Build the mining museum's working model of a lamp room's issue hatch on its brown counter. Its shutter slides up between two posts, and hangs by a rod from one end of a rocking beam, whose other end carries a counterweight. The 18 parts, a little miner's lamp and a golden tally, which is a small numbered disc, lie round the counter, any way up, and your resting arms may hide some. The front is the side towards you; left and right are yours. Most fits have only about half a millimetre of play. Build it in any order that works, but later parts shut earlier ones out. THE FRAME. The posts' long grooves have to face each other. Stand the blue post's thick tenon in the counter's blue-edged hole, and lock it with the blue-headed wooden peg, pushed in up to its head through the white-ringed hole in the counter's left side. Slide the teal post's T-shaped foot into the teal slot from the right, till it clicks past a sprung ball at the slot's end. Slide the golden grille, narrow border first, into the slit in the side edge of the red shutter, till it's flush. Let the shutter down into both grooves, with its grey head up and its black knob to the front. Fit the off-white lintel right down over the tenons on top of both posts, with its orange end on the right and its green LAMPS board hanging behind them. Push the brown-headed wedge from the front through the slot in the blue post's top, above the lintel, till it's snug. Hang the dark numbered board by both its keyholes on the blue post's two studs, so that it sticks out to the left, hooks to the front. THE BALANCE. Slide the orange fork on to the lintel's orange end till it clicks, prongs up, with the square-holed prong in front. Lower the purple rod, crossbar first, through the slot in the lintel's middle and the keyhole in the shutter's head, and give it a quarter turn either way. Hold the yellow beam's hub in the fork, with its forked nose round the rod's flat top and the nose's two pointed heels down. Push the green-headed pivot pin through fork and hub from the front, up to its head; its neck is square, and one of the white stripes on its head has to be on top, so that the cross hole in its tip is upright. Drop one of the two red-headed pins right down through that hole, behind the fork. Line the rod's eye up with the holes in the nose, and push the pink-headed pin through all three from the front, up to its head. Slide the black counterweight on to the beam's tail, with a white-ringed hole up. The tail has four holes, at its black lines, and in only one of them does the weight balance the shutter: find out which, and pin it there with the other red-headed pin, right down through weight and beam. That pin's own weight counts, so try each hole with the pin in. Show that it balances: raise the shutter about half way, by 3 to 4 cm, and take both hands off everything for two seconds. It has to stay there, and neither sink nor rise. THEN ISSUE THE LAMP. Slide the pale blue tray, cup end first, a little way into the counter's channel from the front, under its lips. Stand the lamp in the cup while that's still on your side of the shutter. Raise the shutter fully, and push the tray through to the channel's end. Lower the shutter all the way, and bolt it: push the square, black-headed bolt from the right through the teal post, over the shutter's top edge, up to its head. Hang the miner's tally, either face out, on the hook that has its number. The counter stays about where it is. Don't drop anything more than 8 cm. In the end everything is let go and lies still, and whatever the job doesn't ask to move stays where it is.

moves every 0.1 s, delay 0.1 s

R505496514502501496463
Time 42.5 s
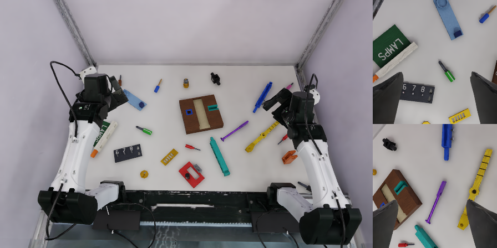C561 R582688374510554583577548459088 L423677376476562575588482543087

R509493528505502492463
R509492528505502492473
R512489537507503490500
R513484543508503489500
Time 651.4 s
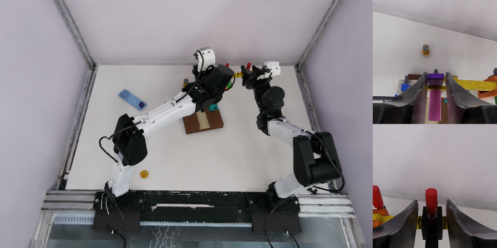C561 R557670413478474594597504524035 L510671405481526595597491522020

R500490500504500501500
R500492500
R500494500
R500497501
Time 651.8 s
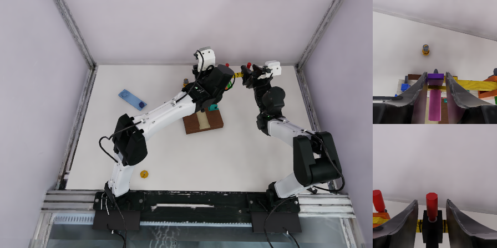C561 R557668412478471593597504524035 L510671405481526595597491522020

hold
hold
hold
R500498500
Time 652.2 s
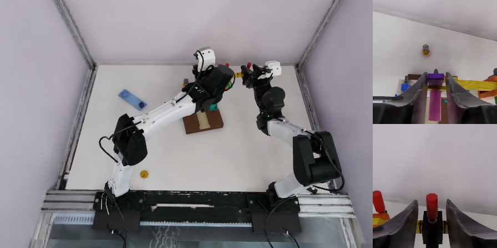C561 R557668413478471593597504524035 L510671405481526595597491522020

R500498500
R502495492 L500501500
R504494485
R505492480 L500502500
R505494480
R504499481 L500502500
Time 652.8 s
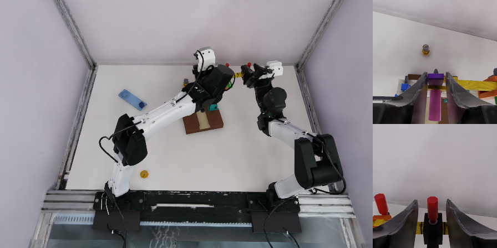C561 R557665410478468592597504524035 L510671405481526595597491522020

R503507484496500499500 L500502500
R503512485494500499500 L500503500
R503511485495500499500 L500503500
R504509486496500499500 L500502500
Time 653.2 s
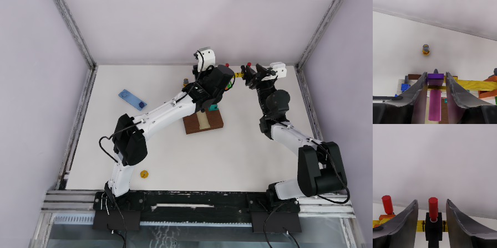C561 R558662406478467592597504524035 L510672405481526595597491522020

R503510486496500499500
R503511487495500499500
R502511489495500499500
R502511492496500499500
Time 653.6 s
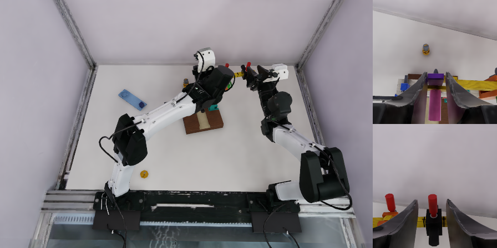C561 R559661404478467592597504524035 L510672405481526595597491522020

R501513494496500499500
R501515495495500499500
R501515495495499499500
R501515495495500499500
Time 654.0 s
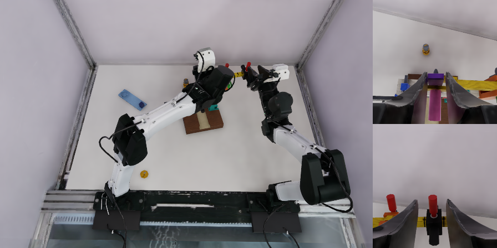C561 R559661404478467592597504524035 L510672405481526595597491522020

R501512495496500499500
R500506497
hold
hold
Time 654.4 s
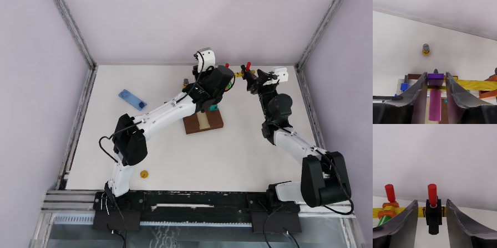C561 R559664402478471593597504524035 L510672405481526595597491522020

hold
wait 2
L500499499500500500524
L500499500500500499524
L500499500500500499522
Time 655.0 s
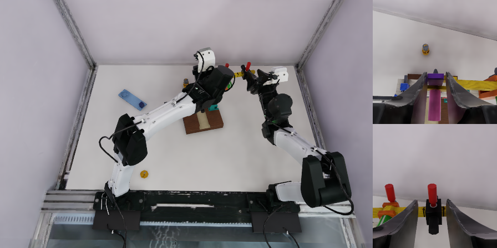C561 R559664402478472593597504524035 L510672405481526595597490522031

L497501498
L495502498499499503500
L495502498499499503500
L495502498499499503500
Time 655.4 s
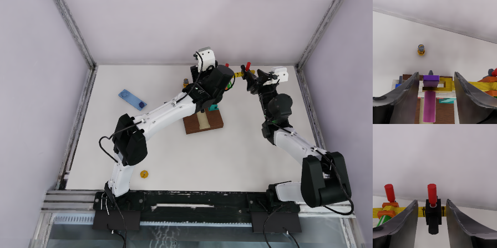C561 R559664402478472593597504524035 L511672406483526595597487521043

L496500498499499503500
L496499498
L496499499
L497498499
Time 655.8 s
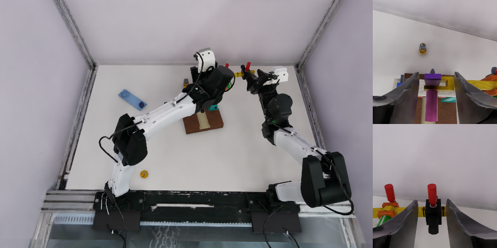C561 R559664402478472593597504524035 L511673405482527595597489521043

L498497500
L498497500
L499496500
L499496500
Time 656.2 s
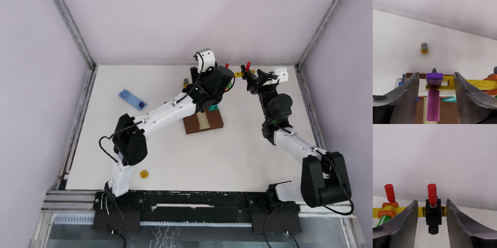C561 R559664402478472593597504524035 L510673405481527595597490522043

L500497500
L500497500
L500497500
L500497500
L501497500
L501497500
L501497500
L501497500
L501497500
L501497500
